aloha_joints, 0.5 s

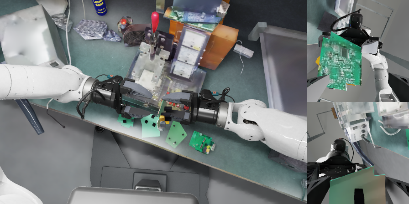R joints -22 -20 -26 -110 149 29 25, 299 -44 216, 16 97 -19, -31 -13 -94, 69. L joints -2 -49 59 -92 -145 44 -63, 291 14 252, -19 -98 2, 38 -5 92, 89. Camera 112 -17 884, 29 2 -96, 7 -100 0
[-0.035, -0.860, 1.025, -1.613, -2.532, 0.773, -1.096, 0.99, -0.384, -0.344, -0.454, -1.914, 2.599, 0.506, 0.432, 0.77]

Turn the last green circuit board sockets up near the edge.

[-0.051, -0.871, 1.057, -1.607, -2.527, 0.766, -1.128, 1.00, -0.319, -0.313, -0.452, -1.881, 2.466, 0.605, 0.355, 0.63]
